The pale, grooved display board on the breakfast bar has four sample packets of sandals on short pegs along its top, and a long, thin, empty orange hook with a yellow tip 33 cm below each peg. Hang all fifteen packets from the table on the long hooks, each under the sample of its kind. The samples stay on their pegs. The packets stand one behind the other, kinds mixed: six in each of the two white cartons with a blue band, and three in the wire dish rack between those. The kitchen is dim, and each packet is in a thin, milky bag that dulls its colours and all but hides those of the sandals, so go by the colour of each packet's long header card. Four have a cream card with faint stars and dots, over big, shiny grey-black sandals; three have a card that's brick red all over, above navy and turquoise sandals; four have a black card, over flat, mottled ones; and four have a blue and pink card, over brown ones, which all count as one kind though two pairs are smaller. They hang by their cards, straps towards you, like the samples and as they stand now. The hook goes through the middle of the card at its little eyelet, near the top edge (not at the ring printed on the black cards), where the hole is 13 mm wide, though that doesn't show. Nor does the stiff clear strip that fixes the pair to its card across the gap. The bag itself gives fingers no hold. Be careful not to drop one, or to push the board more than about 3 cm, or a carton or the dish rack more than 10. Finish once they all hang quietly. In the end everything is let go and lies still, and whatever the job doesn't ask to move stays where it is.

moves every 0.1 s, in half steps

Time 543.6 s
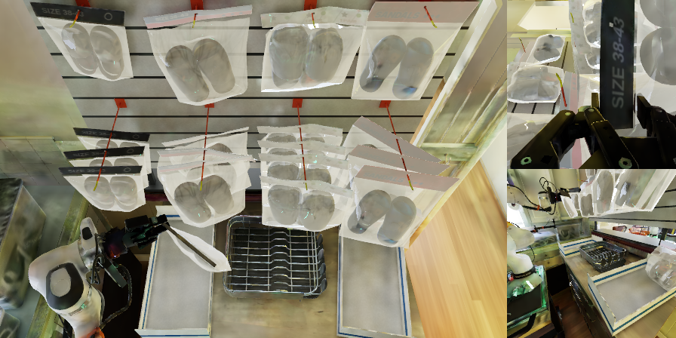C554 R444729374590498544500600504040e445744242

R458392463505462508490e605418460
R460392471503456512490e627406470
R463400486499452513490e645402490
R463418504494448513490e652402513
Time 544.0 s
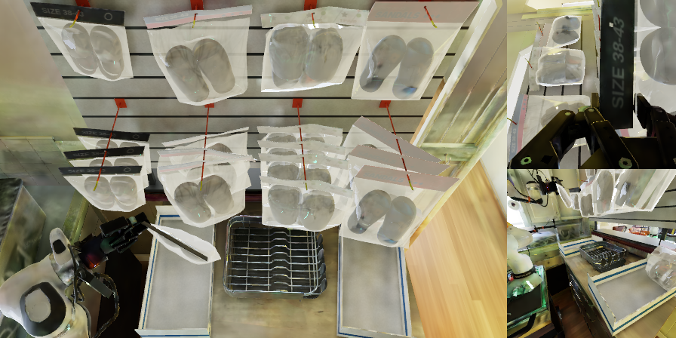C554 R436708364581496559497599511040e457736236

R453440527493446511490e653408541
R438468548489444509490e646420567
R416498566487442506490e631432593
R389528579487442501490e610446613
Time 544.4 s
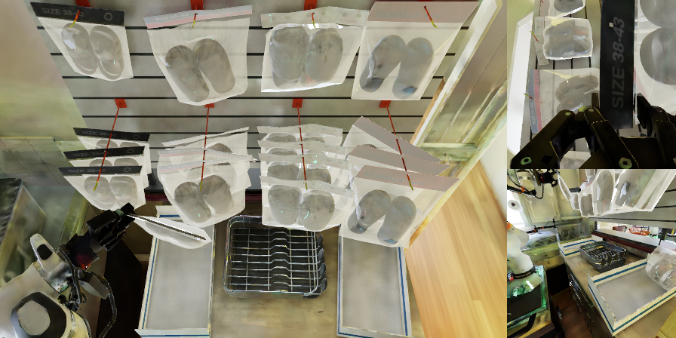C554 R431695364566498575492599509040e475726239

R360558585486440497490e585462628
R333584583486442492490e558478638
R310606574486442490490e530492639
R294620558490444487490e506504633
